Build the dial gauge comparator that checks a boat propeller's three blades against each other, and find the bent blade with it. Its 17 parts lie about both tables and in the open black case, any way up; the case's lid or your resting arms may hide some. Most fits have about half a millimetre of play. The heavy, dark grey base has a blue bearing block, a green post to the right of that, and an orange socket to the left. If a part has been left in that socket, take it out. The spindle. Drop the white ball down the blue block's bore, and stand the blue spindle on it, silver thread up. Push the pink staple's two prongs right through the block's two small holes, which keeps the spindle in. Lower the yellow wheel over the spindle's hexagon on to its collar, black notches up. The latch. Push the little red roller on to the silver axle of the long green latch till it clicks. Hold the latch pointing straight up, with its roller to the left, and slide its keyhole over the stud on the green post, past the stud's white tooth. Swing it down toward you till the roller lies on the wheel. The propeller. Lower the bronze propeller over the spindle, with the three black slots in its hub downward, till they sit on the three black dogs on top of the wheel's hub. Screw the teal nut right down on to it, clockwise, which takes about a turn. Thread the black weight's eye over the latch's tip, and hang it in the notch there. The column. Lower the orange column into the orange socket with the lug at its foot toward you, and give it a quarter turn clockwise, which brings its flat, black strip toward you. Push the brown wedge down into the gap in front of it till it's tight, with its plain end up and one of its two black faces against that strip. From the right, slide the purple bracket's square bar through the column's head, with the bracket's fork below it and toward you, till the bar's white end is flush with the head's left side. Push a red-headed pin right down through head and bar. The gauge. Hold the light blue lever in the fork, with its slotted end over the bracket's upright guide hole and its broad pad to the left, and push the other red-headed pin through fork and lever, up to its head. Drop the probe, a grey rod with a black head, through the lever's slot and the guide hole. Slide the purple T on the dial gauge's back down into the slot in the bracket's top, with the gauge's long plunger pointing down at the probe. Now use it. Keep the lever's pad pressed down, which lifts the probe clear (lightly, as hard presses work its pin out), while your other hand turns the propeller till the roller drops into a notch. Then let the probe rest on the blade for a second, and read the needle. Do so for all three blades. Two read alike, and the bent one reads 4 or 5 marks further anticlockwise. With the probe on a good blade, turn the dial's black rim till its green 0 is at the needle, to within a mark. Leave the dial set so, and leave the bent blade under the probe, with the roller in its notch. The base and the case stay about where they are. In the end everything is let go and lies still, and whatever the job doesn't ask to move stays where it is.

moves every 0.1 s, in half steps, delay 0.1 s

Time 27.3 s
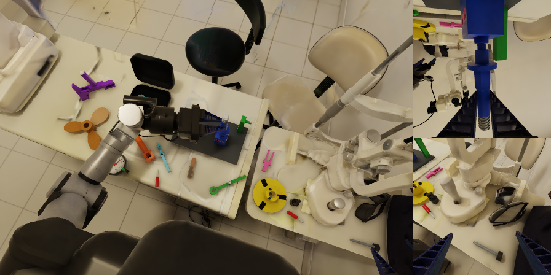C572 R628664225485561578598500519104e589583144 L515658313598521500500498600021e411648257

L499508502
L499508502
L499508502
L499510502
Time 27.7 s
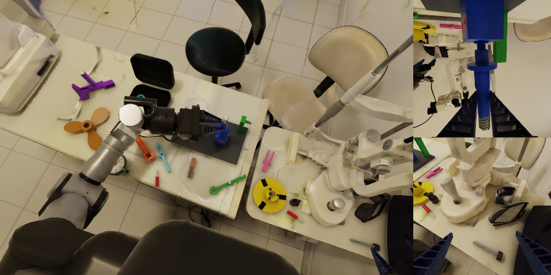C572 R628664225485561578598500519104e589583144 L515660313598521500500498600021e412648257

L499510502
L499510502
L498508501
L498508501
